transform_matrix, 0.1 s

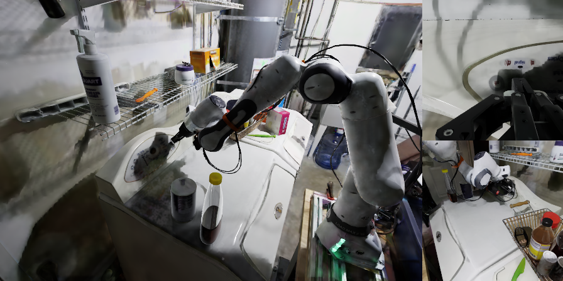R 765 -36 86, 66 -3 -75, 5 100 0, 0. Camera 260 658 619, 34 -78 -52, -90 -43 5
matrix: -0.752 0.046 0.658 0.765 0.034 0.999 -0.031 -0.036 -0.658 -0.001 -0.753 0.086; gripper: 0.000

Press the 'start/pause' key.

matrix: -0.747 0.046 0.664 0.724 0.037 0.999 -0.028 -0.034 -0.664 0.004 -0.747 0.113; gripper: 0.040
